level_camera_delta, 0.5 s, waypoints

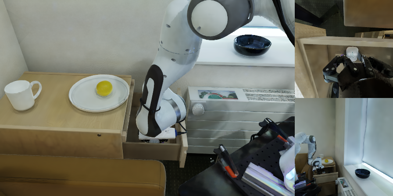R 34 797 644, 3 100 -1, -100 3 4, 45. Camera 829, 0 64 77, 100 0 0

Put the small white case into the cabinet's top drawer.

R491501503501501503460
